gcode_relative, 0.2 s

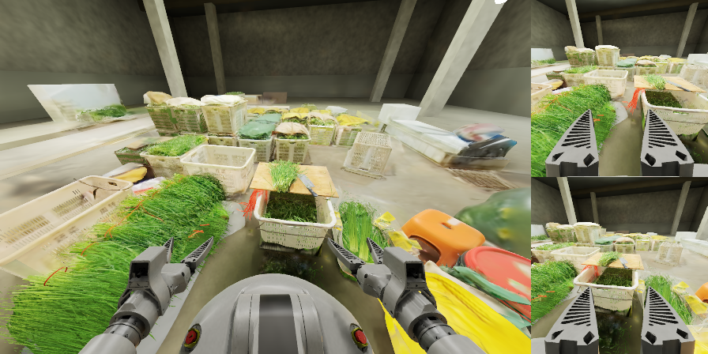R 335 -248 541, 93 2 -36, 2 -100 -1, 119. L 338 271 546, 93 3 -36, 3 -100 -2, 119. Base. Head 0 33. Camera 40 25 987, 84 0 -54, 0 -100 -1

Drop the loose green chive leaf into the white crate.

T1 G91 G1 X0.0 Y0.0 Z0.0 A0.0 B0.0 C0.0 S119.1
T2 G91 G1 X0.0 Y0.0 Z0.0 A0.0 B0.0 C0.0 S118.9
M100 (base) 10.0 -2.2 0.9
